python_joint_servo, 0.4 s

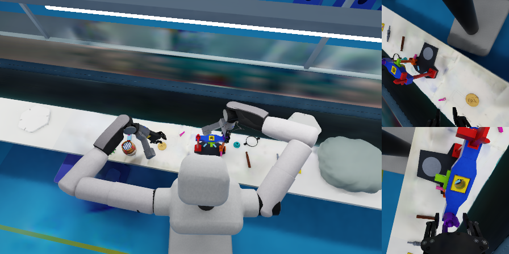R joints 115 34 -124 -99 39 39 61, 405 -125 209, 0 0 -100, 98 21 0, 51. L joints -119 79 126 -108 -3 -42 -55, 364 233 244, 12 -48 -87, -37 79 -49, 27. Camera -113 34 1297, 47 3 -88, 2 -100 -2
right.servo_j([2.009, 0.587, -2.168, -1.721, 0.679, 0.674, 1.072])
right.gripper.move(0.051)
left.servo_j([-2.086, 1.381, 2.201, -1.887, -0.049, -0.731, -0.956])
left.gripper.move(0.027)

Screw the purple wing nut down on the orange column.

right.servo_j([2.048, 0.579, -2.223, -1.720, 0.350, -0.100, 1.171])
right.gripper.move(0.052)
left.gripper.move(0.028)
